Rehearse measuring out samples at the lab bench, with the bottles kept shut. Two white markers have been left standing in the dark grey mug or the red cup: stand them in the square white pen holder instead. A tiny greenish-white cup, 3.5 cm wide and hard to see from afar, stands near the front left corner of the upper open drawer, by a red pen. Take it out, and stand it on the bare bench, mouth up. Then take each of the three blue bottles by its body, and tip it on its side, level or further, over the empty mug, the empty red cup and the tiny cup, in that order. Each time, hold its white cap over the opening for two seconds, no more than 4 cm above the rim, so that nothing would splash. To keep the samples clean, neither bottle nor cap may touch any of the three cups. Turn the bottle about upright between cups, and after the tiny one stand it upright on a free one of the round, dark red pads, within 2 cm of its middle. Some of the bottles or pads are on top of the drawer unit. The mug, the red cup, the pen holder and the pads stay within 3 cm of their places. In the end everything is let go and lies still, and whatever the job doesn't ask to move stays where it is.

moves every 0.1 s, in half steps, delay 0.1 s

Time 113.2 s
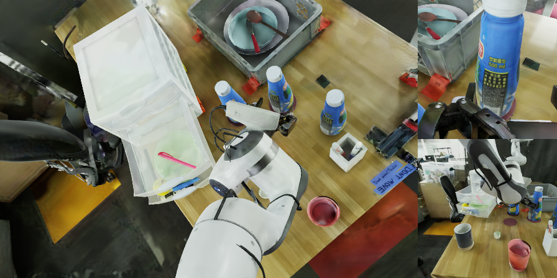C564 R482711346540549577588503452083e457605213

R578470425503580494500
R569474436499582493500
R562478446497582494500
R554486458494574494500
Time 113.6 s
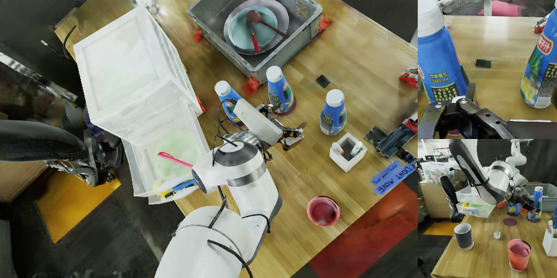C564 R494708336569548554559505420083e452601212

R549492470490566496500
R559510494489550497500
R571532514490536499500
R569542527492522500500
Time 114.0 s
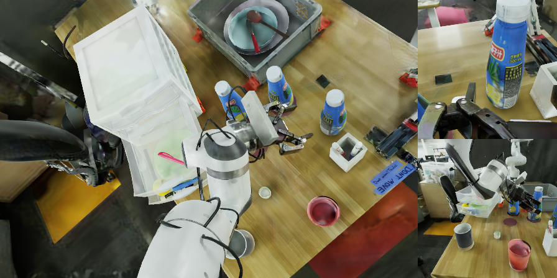C564 R500706330582547532535503406083e449603214

R564544530492512500500
R545534525493506501500
R527520521494504500500
R513508518494502500500
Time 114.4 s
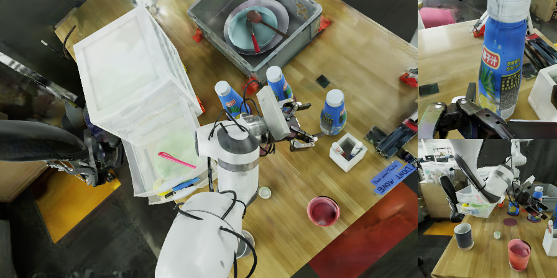C564 R508712331584547526528502404083e451610217

R506502517
R503502514494502500500
R504502513493502501500
R501504510
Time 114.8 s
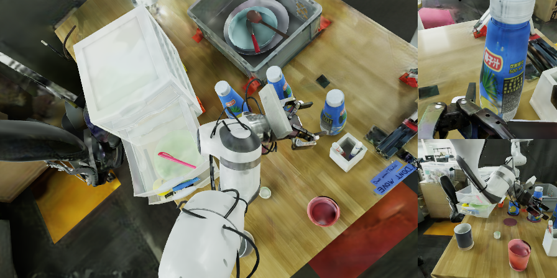C564 R509712333584547525528501404083e452612218

R500506508
R499506504
R500504500
hold
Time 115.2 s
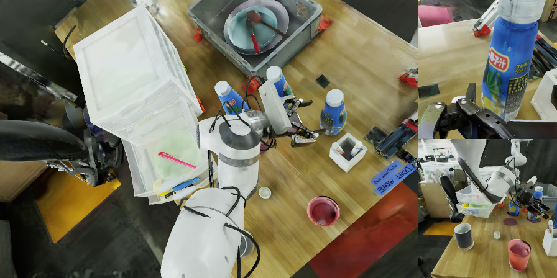C564 R509712334584548524528499404083e452614219

R503498497
R503498497
hold
hold
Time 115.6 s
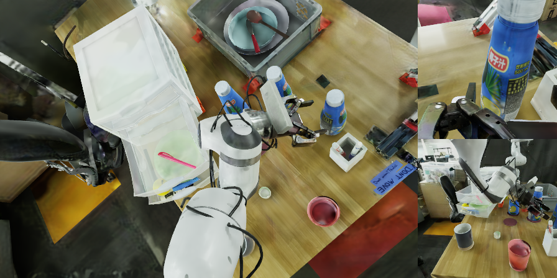C564 R509713334584548524527499404083e452614219

R496498499
R497498497
R499498499
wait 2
R510504501
R521508504
R542520511
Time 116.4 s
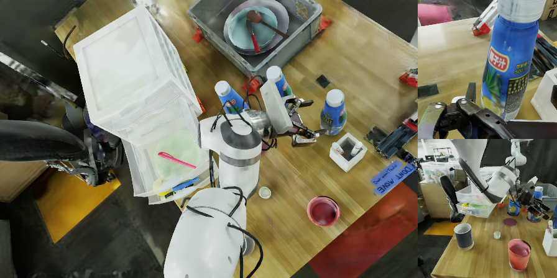C564 R509713334584549523527499404083e453614219

R561532518
R564538524
R561540530
R547534530
